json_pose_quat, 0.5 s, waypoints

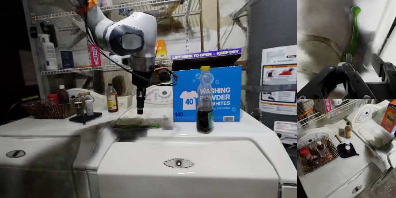R 604 15 101, 11 28 -95, -68 -68 -28, 35. Camera 185 -467 250, 69 71 -17, 71 -70 -7
{"arm": {"position": [0.604, 0.015, 0.101], "rotation": [0.154, -0.915, 0.373, 0.004], "gripper": 0.035}}

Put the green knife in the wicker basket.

{"arm": {"position": [0.645, 0.007, 0.060], "rotation": [0.155, -0.923, 0.352, 0.016], "gripper": 0.034}}
